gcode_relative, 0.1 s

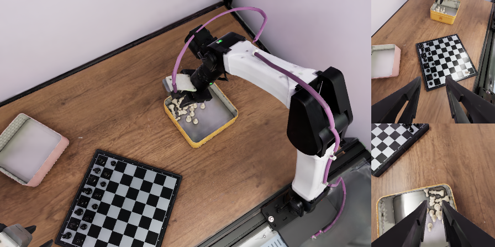R 422 -168 95, 10 55 -83, 99 -14 2, 26. L 258 272 204, 27 -61 -75, -91 -42 1, 44. Camera 152 -9 750, 29 -19 -94, -52 -86 2

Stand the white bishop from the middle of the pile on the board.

T1 G91 G1 X2.0 Y-1.9 Z-2.6 A-0.2 B0.1 C0.0 S26.9
T2 G91 G1 X0.0 Y0.0 Z0.0 A0.0 B0.0 C0.0 S43.4
